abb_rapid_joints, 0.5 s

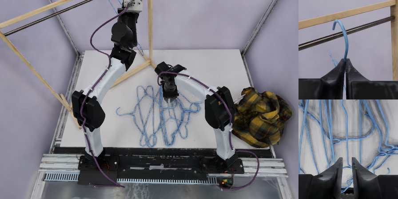R joints 38 120 102 -62 7 31, 328 -50 90, 20 2 -98, 11 -99 0, 17. L joints -26 111 110 32 -28 31, 544 149 519, 88 9 46, 21 -95 -23, 3. Camera -160 16 962, 49 4 -87, 3 -100 -3
T_ROB_R: MoveAbsJ [37.5,119.8,101.7,-62.2,6.6,31.4], vmax, fine, tool0;
T_ROB_R: g_MoveTo 16.9;
T_ROB_L: MoveAbsJ [-26.4,110.6,110.5,32.0,-27.9,31.5], vmax, fine, tool0;
T_ROB_L: g_MoveTo 3.3;

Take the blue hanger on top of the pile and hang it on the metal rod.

T_ROB_R: MoveAbsJ [37.2,120.6,99.9,-59.2,6.2,30.7], vmax, fine, tool0;
T_ROB_R: g_MoveTo 17.3;
T_ROB_L: MoveAbsJ [-24.3,114.1,112.9,33.5,-25.4,28.9], vmax, fine, tool0;
T_ROB_L: g_MoveTo 0.0;
